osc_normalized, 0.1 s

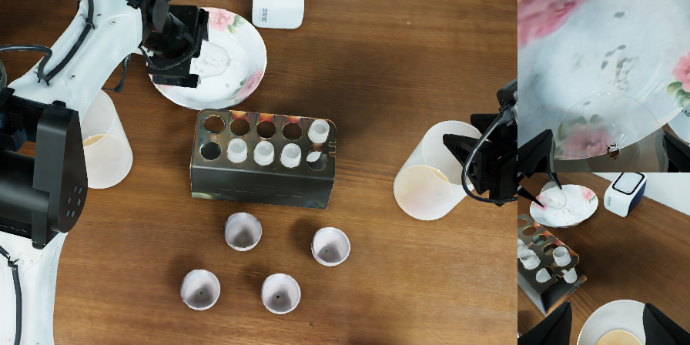R 324 -276 229, 67 55 -49, 61 -79 -5, 45. L 512 71 86, 28 -34 -90, 93 -13 34, 65. Camera 4 3 856, 38 -4 -92, 1 -100 4

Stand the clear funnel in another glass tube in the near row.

[0.000, 0.000, 0.000, 0.000, 0.000, 0.000, 0.07, -0.089, -0.030, 0.080, 0.079, -0.147, -0.225, -0.23]
